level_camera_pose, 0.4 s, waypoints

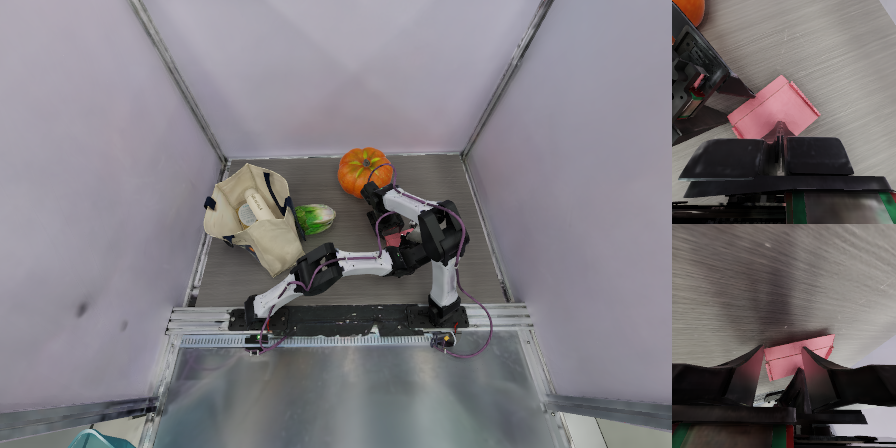R 190 921 488, 24 96 16, 91 -28 29, 60. L 249 907 422, 32 53 79, 93 0 -38, 0. Camera 951, -2 87 50, 100 3 0
R547730372524596516591472529060 L562727355532553579593500462000

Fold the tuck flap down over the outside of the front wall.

R548730373526595517591470528060 L562727355532554578592501461000
